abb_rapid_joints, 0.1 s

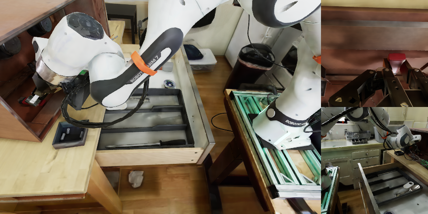R joints 1 48 -1 -83 -26 174 30, 878 37 34, 70 -4 -72, 7 100 1, 23. Camera 494 381 414, -3 -67 -74, -100 -2 6
MoveAbsJ [1.3,47.8,-0.9,-83.2,-26.1,174.3,29.6], vmax, fine, tool0;
g_MoveTo 22.7;

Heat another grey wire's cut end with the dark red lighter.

MoveAbsJ [1.0,50.9,0.2,-78.2,-25.7,171.6,28.1], vmax, fine, tool0;
g_MoveTo 0.2;
